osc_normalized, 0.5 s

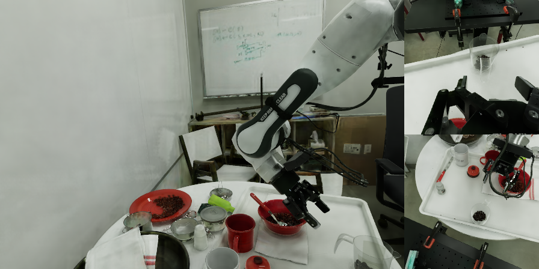R 439 -70 122, -76 10 -64, 14 99 -1, 83. Camera 383 560 520, 55 -80 -24, -83 -55 -7

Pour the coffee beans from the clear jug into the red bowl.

[-0.184, 0.012, -0.161, 0.008, -0.005, -0.026, -1.00]
